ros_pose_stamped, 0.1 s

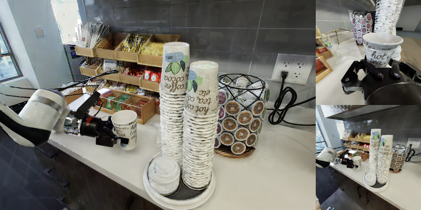R 531 -147 101, 51 -82 -25, -85 -53 1, 72. Camera 187 -541 495, 70 53 -48, 58 -81 -4
pose: {position: {x: 0.5306, y: -0.1466, z: 0.1009}, orientation: {x: 0.694, y: -0.382, z: 0.533, w: 0.298}}
gripper: {position: 0.0719}

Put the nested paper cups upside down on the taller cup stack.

pose: {position: {x: 0.5353, y: -0.1478, z: 0.1823}, orientation: {x: 0.684, y: -0.400, z: 0.552, w: 0.259}}
